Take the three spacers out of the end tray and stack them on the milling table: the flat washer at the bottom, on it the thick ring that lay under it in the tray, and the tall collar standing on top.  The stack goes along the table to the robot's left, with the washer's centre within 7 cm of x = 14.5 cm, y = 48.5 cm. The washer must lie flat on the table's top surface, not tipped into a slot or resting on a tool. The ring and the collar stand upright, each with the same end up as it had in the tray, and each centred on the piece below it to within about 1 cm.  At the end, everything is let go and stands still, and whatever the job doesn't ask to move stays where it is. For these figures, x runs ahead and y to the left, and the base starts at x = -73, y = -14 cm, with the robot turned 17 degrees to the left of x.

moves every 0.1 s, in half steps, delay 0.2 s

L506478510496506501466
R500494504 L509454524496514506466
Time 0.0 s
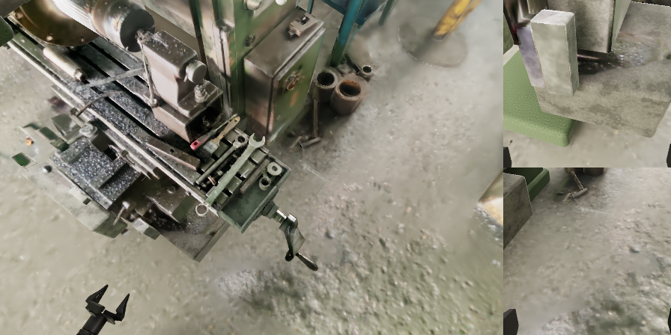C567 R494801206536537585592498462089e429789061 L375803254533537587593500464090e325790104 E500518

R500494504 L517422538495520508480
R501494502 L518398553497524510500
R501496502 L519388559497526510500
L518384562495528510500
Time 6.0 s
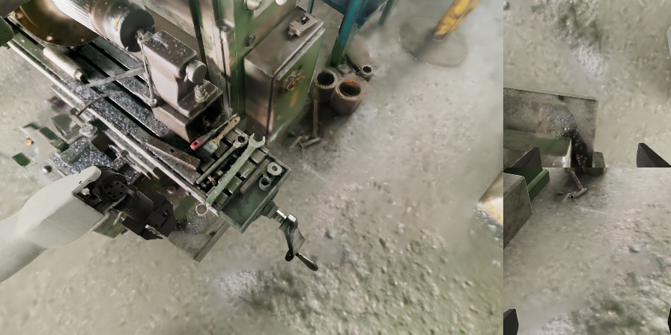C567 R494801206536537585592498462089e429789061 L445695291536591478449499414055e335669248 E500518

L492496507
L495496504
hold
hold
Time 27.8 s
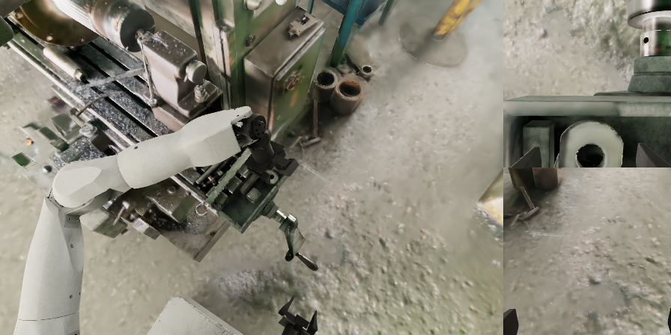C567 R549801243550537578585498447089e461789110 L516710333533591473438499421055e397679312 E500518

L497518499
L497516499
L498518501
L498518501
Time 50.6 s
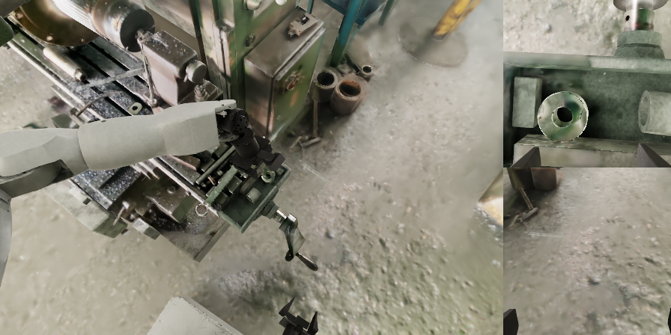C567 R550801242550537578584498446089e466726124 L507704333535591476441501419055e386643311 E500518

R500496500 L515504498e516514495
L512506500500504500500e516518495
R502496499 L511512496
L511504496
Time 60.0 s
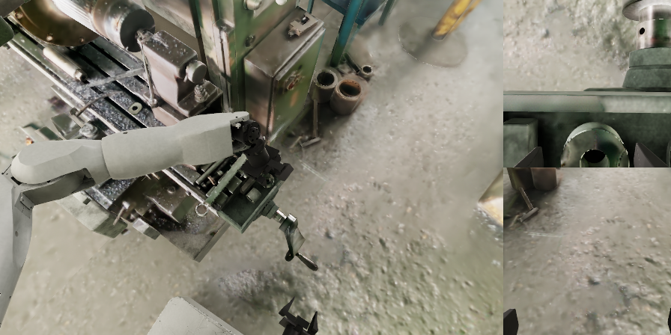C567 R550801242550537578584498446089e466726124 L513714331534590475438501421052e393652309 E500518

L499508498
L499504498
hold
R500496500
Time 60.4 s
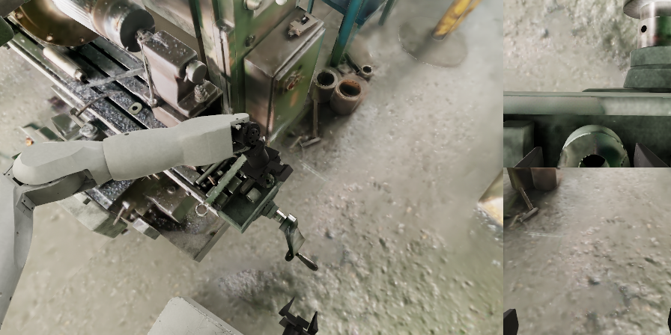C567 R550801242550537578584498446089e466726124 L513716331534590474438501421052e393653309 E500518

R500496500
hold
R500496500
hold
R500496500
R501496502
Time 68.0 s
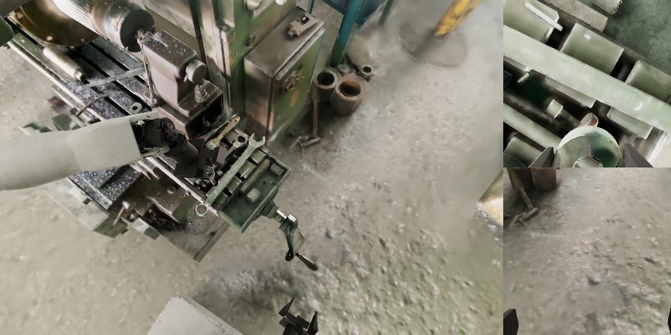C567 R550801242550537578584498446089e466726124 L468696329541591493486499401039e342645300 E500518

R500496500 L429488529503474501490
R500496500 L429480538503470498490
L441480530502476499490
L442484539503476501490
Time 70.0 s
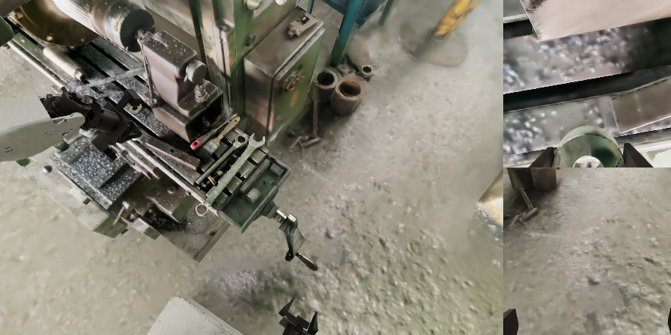C567 R550801242550537578584498446089e466726124 L413695364531591528568500427039e312629281 E500518

R501496502 L458514555500482500490
L466512541501488502490e504518502
R500496500 L482510529500492500490e508522505
R500496500 L486514527498490501490e509522507
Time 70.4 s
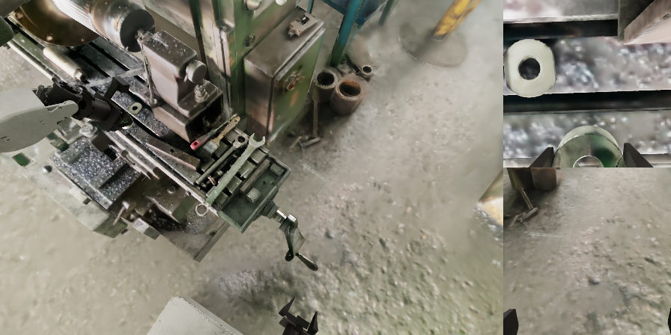C567 R550801242550537578584498446089e466726124 L404696374527591533577500436039e313629281 E500518

R500496500 L475530529498488504490e510522508
L467536531496486505490e510518508
L471532526498488504490
L481526518498492504490
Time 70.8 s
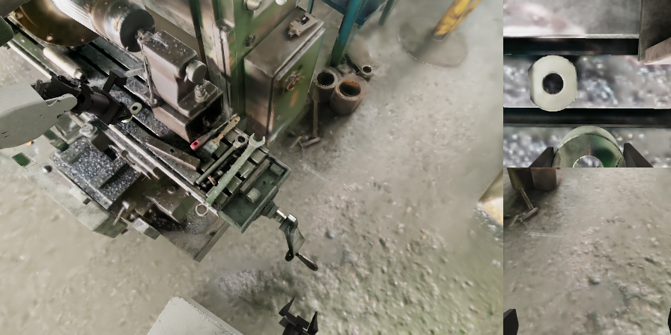C567 R550801242550537578584498446089e466726124 L403695378527590535579500439039e314632282 E500518

L491516512
L498504513500496500490
L498500515
L495502515500496500490
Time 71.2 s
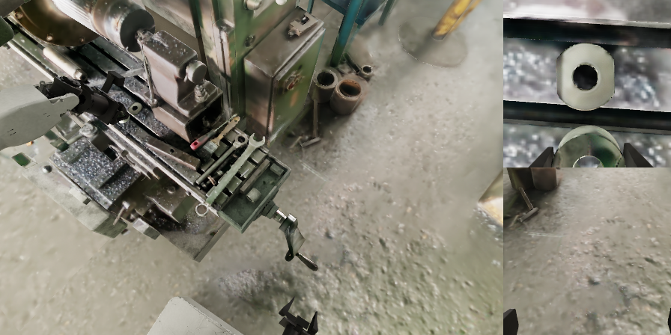C567 R550801242550537578584498446089e466726124 L398701381523591534583500444039e315633283 E500518

L497502511
R500496500 L499500505
L503500501
hold
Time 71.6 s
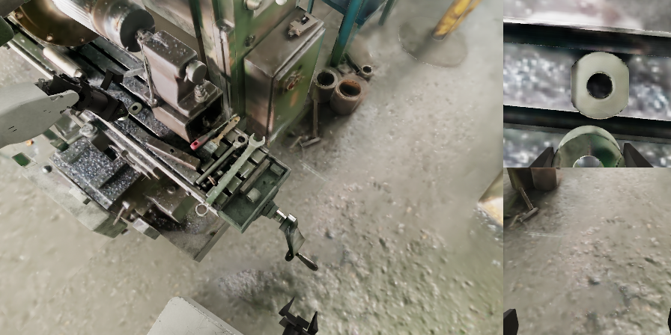C567 R550801242550537578584498446089e466726124 L397701383523591534584500445039e315634284 E500518

R500496500
hold
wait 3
R500496500
hold
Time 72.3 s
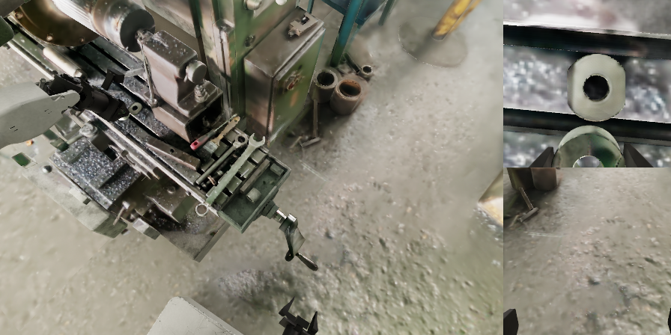C567 R550801242550537578584498446089e466726124 L398701383523591534584500445039e316634284 E500518

R500496500
R501496502
hold
R500496500
R500496500
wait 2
R500496500 L500496500
hold
R500496500
L500496500
R500496500
R500496500
R500496500
L513494513
L524492525
R500496500 L532492530
L532492523
L525492518
R500496500 L515496514
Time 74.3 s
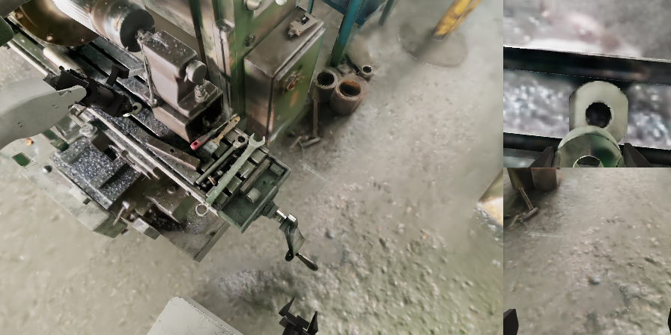C567 R550801242550537578584498447089e466726124 L401701388522591535584500446039e319634287 E500518

L512502512
L508504509
L505508504
L503512501
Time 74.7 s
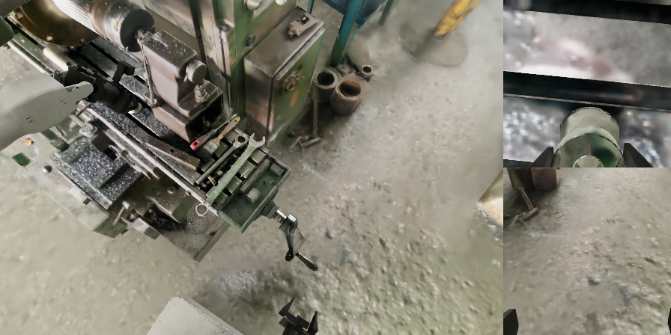C567 R550801242550537578584498447089e466726124 L404701390522591535584500446039e323635290 E500518

L499514498
R501496502 L497512499
L497506499
hold
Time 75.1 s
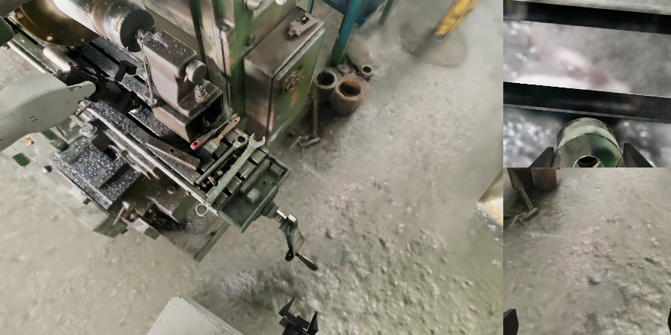C567 R550801242550537578584498447089e466726124 L405702391523591535584499446039e324635291 E500518

R500496500
R500496500
R500496500
R500496500
R500496500
hold
R500496500
R500496500
hold
hold
hold
hold
hold
R500496500
hold
R500496500
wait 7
R500496500 L500496500500500500517
R500496500 L500496500500500500517
L500496500500500500516
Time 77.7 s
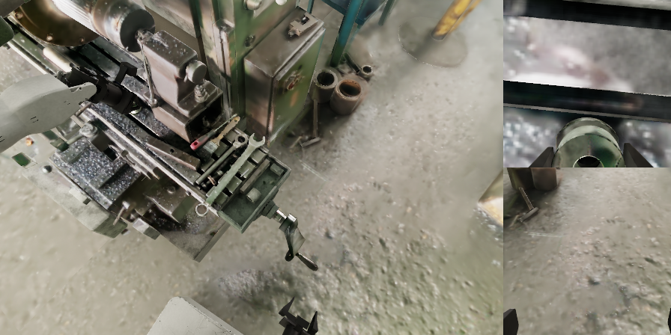C567 R550801242550537578584498447089e466726124 L405703391523591535584500446039e324635291 E500518

hold
hold
hold
hold
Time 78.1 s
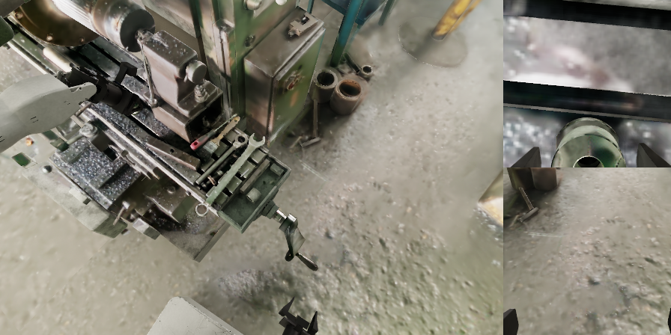C567 R550801242550537578584498447089e466726124 L405703391523591535584500446055e323635290 E500518

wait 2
L498482497
L496468493
L491460473502500499500
L492450456
R500496500 L489464439504500495500
L488482430505502497500
L494494424
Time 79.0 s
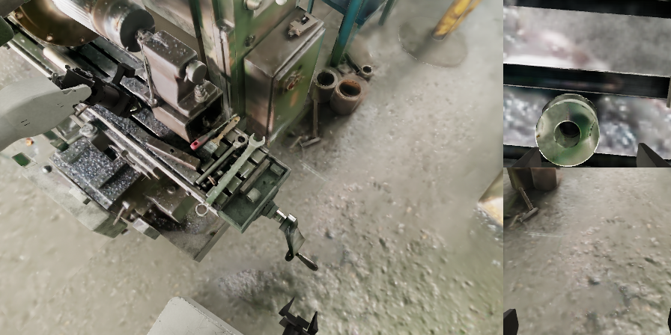C567 R550801242550537578584498446089e466726124 L405698385523590536583500445055e320634287 E500518

L510494427502502496500
R501496502 L522496428502502496500
L529498427502504496500
L517498450
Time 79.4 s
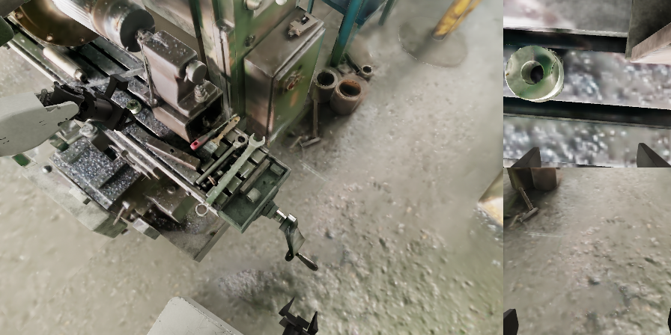C567 R550801242550537578584498446089e466726124 L407694372526588539583501444055e312632280 E500518

R500496500 L526498459502502499500
R500496500 L539498460503500498500
L559498446
L543502458
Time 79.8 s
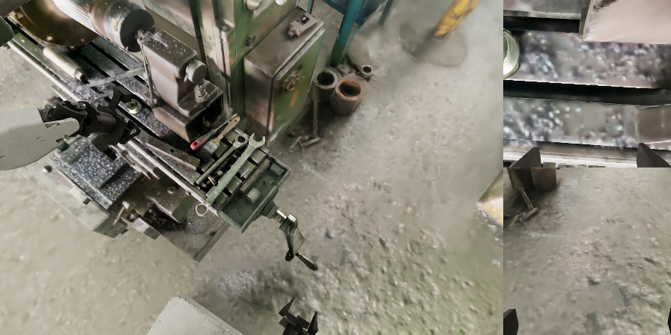C567 R550801242550537578584498446089e466726124 L412694363527587541582501443055e310632278 E500518

L544502464501504497500
L553500459502504496500
L561500450
L550502459e516512516
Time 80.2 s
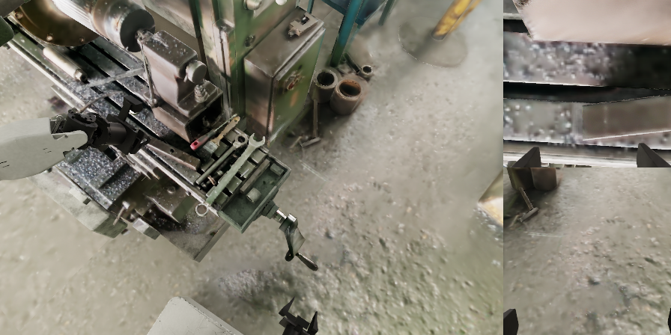C567 R550801242550537578584498446089e466726124 L420693356530586542582500442055e311633280 E500518

L550500463502504499500e518514515
L552506458502502499500
L559514446499504498500
L547510453497506499500
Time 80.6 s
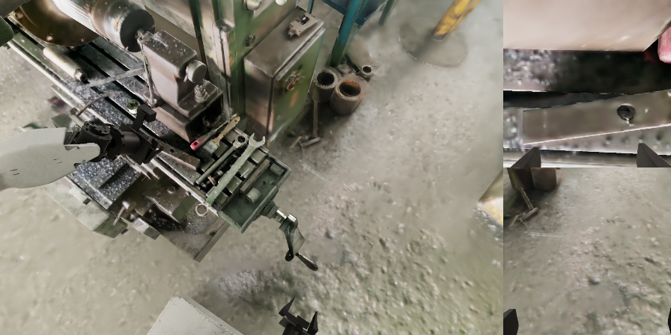C567 R550801242550537578584498446089e466726124 L431693350531584544581501441055e315635283 E500518

R500496500 L551498460501504497500
L554496461
L563498453501504497500
L549500461
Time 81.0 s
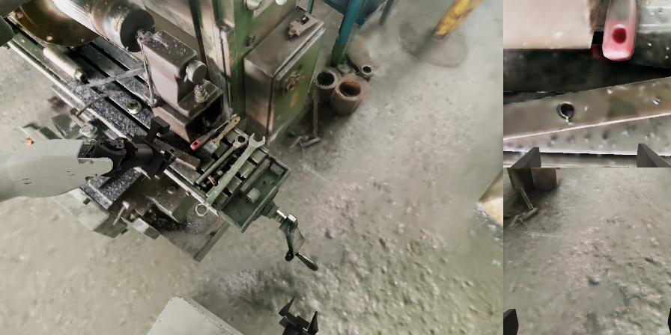C567 R550801242550537578584498446089e466726124 L439694343533584544580500439055e319636287 E500518

R500496500 L552500462501504497500
L556500464503502498500
L568500457
L555502463501506497500
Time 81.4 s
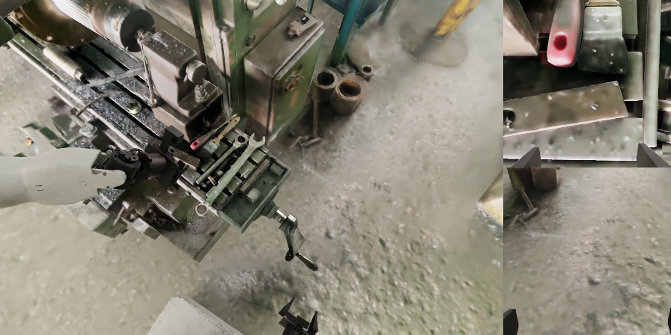C567 R550801242550537578584498447089e466726124 L450693336534582545579501439055e326638292 E500518

L556502464
L558504468
L566504465
L556502469
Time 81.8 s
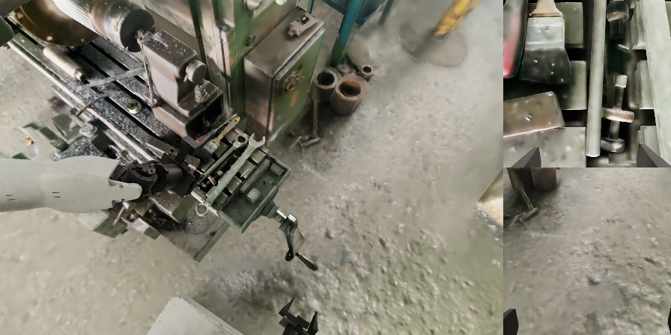C567 R550801242550537578584498447089e466726124 L461693330536581546578501437055e334640297 E500518

R500496500 L555502472499504498500
L562492484503502498500
L574484488505502497500
L563480485502504496500
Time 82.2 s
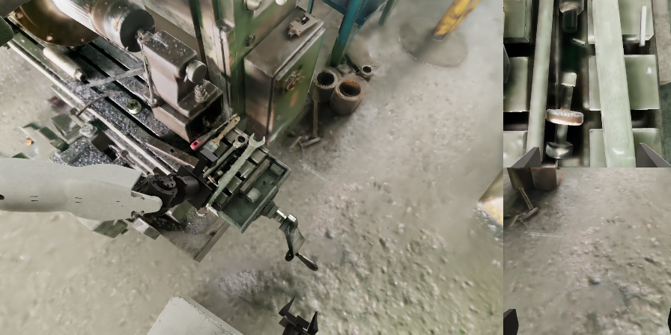C567 R550801242550537578584498447089e466726124 L471698323536582544577500437055e344641302 E500518

L563484481502504496500
L564496483502502499500
R501496502 L564506483503502501500
L557494482
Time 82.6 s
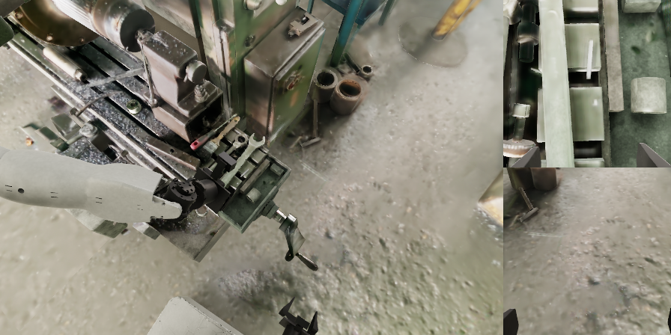C567 R550801242550537578584498446089e466726124 L483697321539581545576499436055e356635308 E500518

L544500488
R500496500 L530514491
R500496500 L521522497
R500496500 L517522494
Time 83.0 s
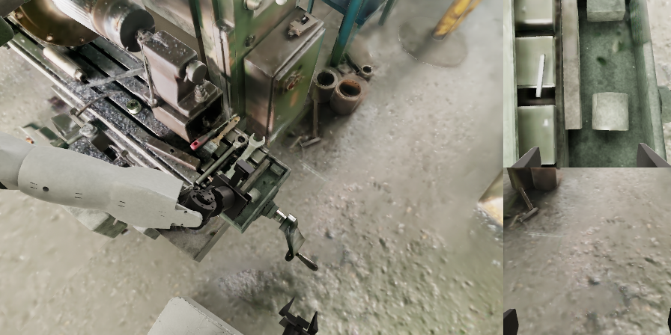C567 R550801242550537578584498446089e466726124 L493698317540580545575500434055e367632311 E500518

R500496500 L514522489
R500496500 L513516490
R500496500 L511512496
L508512498
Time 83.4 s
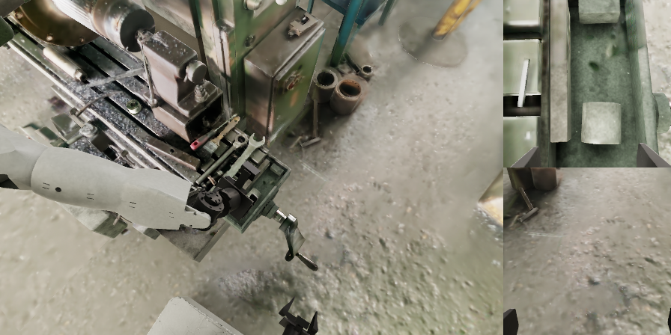C567 R550801242550537578584498446089e466726124 L496702317540580546576500435055e371634311 E500518

R500496500 L507512496
L509512495
L505508497
L501504497
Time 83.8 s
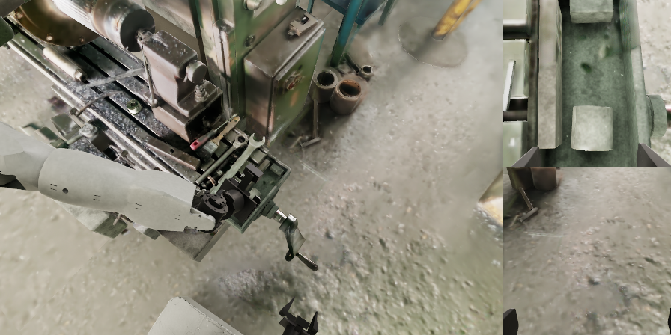C567 R550801242550537578584498446089e466726124 L498704317540580546576500435055e373635312 E500518

hold
hold
hold
hold
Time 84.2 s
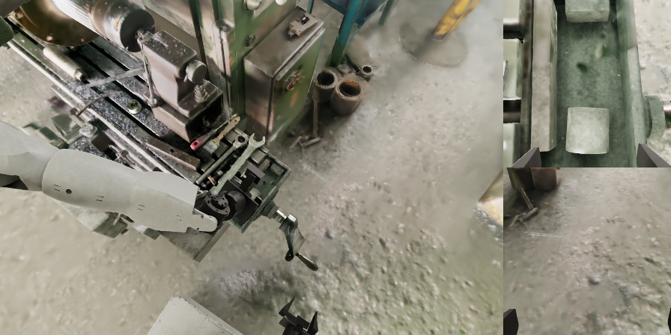C567 R550801242550537578584498446089e466726124 L499704317540580546576500435055e374635312 E500518

hold
L500496500
L500496500
hold
hold
L500496500
L500496500
hold
hold
hold
L500496500
R500496500 L500496500
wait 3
L500496500
hold
hold
L500496500
L500496500
L507506508500502500487
L515518514500504500487
L512526516500504500493e499552491
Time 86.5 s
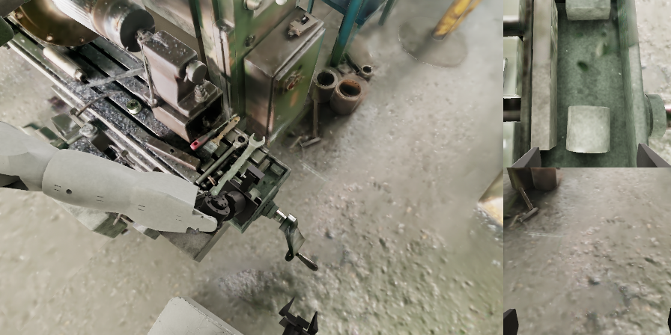C567 R550801242550537578584498446089e466726124 L499705316539580546576500435055e374635312 E500518

L509528507e496566489
L502526499e490564487
L493530497
L492526502
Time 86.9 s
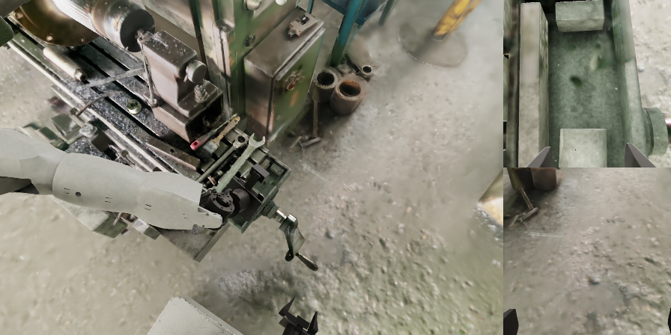C567 R550801242550537578584498446089e466726124 L503708318542579545574499433042e375642311 E500518

L497514507e495528491
R500496500 L499510503e494532490
R500496500 L498514501
L492522498
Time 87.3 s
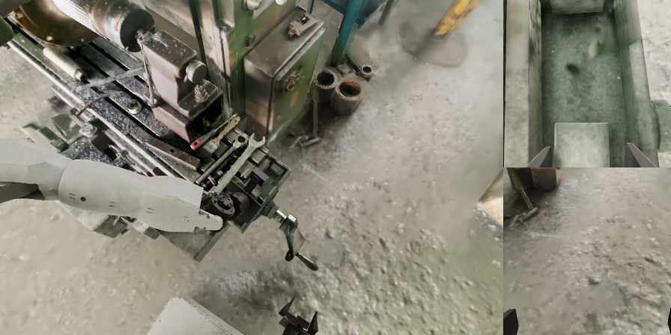C567 R550801242550537578584498446089e466726124 L502712318541579545574499433042e375649309 E500518

L494516501
L499508503
L500504504e500512496
Le498512497
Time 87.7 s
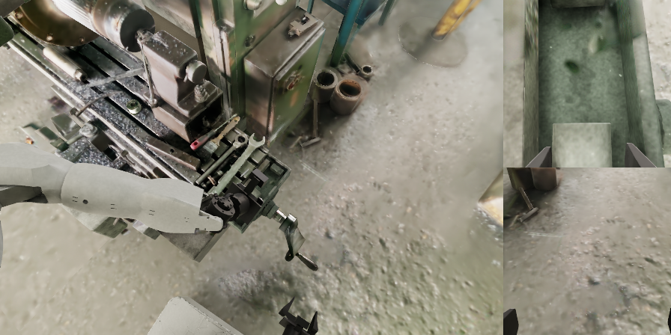C567 R550801242550537578584498446089e466726124 L502715318541580544574500433042e374652309 E500518

R498496501 L498504497
hold
hold
hold
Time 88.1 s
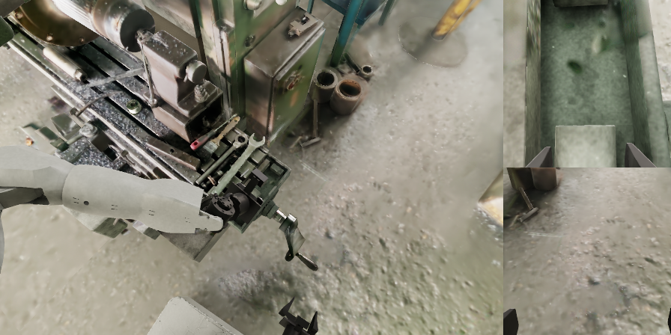C567 R550801242550537578584498446089e466726124 L502716319541580545574500433042e374654308 E500518

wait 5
R501496502
hold
hold
hold
hold
R500496500
hold
hold
hold
hold
R500496500
hold
hold
hold
L500496500500500500460
L500498500500500500460
L499496503500498500468
L499496503500498500468
L499496503500500500468
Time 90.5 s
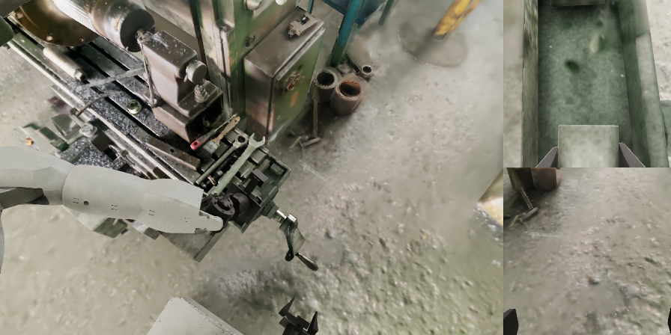C567 R550801242550537578584498446089e466726124 L502716318541580544574499433033e374654308 E500518

L499496503
L499496503
L498484501
L500474500
R500496500 L500454500
R500496500 L498440501
L503440505e505436516
R500496500 L506456510505500497490e505460509
L507474508
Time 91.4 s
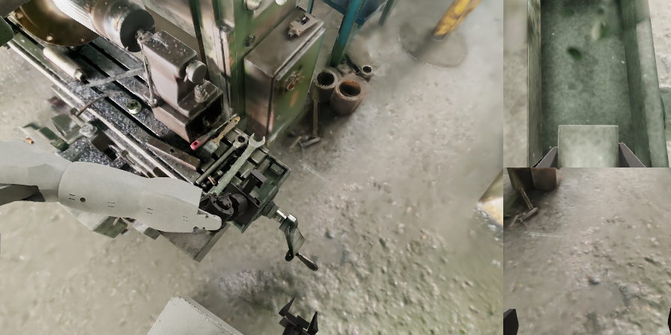C567 R550801242550537578584498446089e466726124 L500715317539582542574500433033e374651309 E500518

L504488500
L503492498
R500496500 L502492499
L502492499
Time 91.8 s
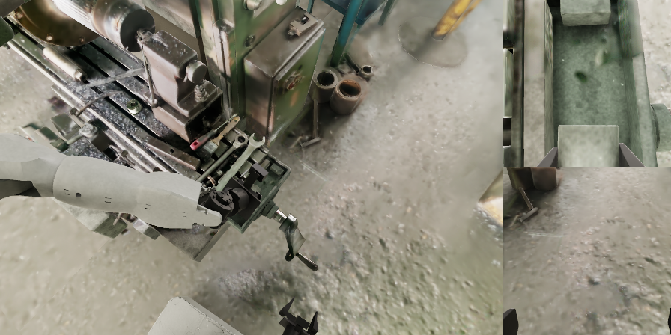C567 R550801242550537578584498446089e466726124 L501708319540580544574500433033e374645310 E500518

L502494499
R500496500 L501494497
L499496498
L500496500
R501496502 L500496500
L500496500
R500496500
R500496500
L500496500
L500496500
R500496500 L500496500
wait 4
L500496500
L500496500
L500496500
L498472497
L493448492
L484430500507506503490
L480414517513512502490
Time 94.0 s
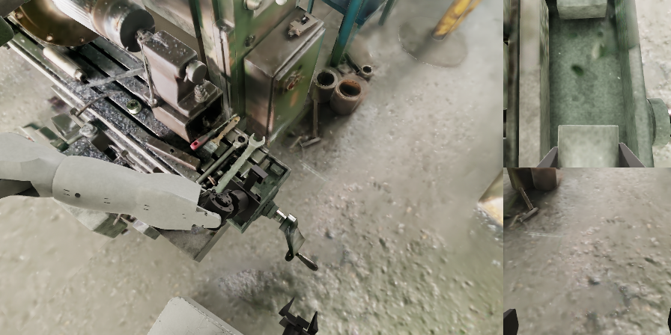C567 R550801242550537578584498446089e466726124 L500709317539582543574500433033e374643310 E500518

L465436523519520508490
L452466522520524514490
L447478520520526518490e442518486
L447478520519526516490e438530481
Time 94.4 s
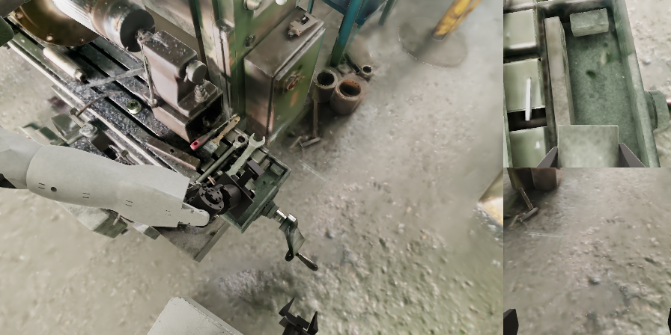C567 R550801242550537578584498446089e466726124 L496696319541579546566509426033e369633311 E500518

L442482521520528518490e431524478
L432494519517528520490
L438488521517526518490
L443482525519526516490
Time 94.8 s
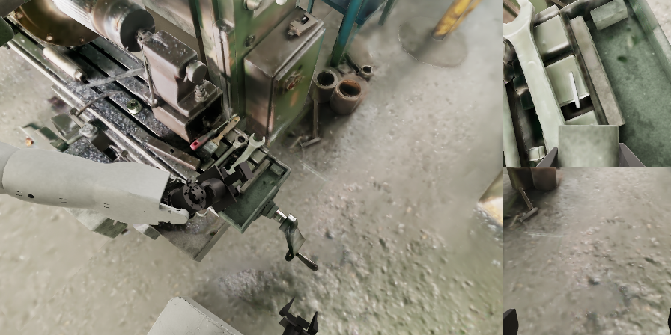C567 R550801242550537578584498446089e466726124 L486693322541578548547527416033e358635308 E500518

L446472530522526517490e441498475
L448468534524526516490e440500473
L444480531522524517490
L437498524517524520490
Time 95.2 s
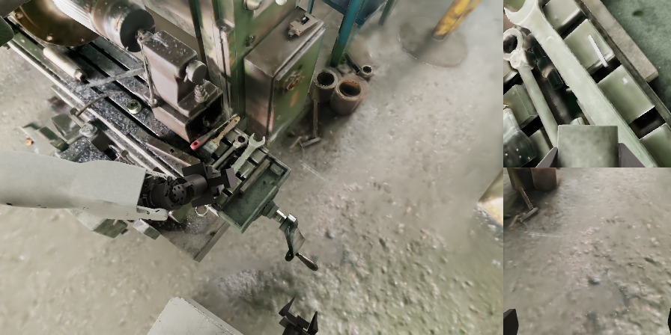C567 R550801242550537578584498446089e466726124 L476690326542576550525543413033e346634304 E500518

L441490526519524519490
R500496500 L449464540524524516490
L455454546527524514490
L452466540524524516490
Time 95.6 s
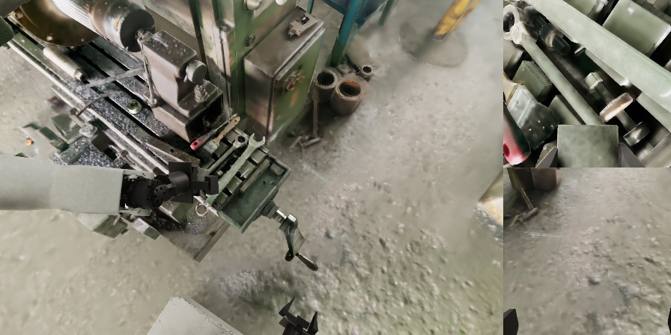C567 R550801242550537578584498446089e466726124 L464694328540577549499554416033e336631299 E500518

L448478538522524517490
L444488536520524518490
L444490536519524516490
L445490537519524516490
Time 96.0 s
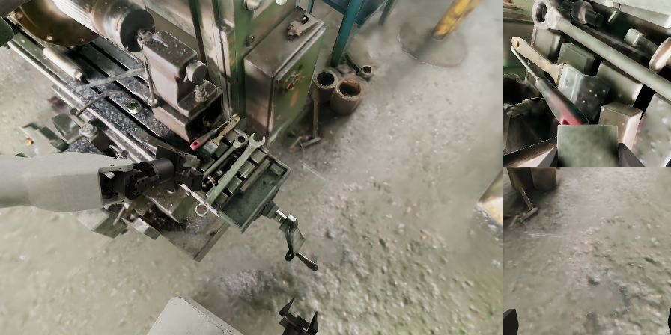C567 R550801242550537578584498446089e466726124 L456688336542573554476566429033e327628294 E500518

L445492537520522518490
L445492540521522520490
L446492539520522521490
R500496500 L447490541520522521490
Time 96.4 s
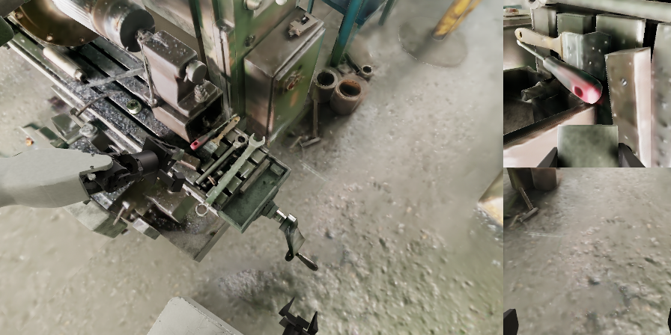C567 R550801242550537578584498446089e466726124 L446687341543572555454570445033e319629287 E500518

L447490541521522520490e468516466
L447492541520522518490e468516466
L444496543523526523490e468514466
L430514542522528529490e466510462
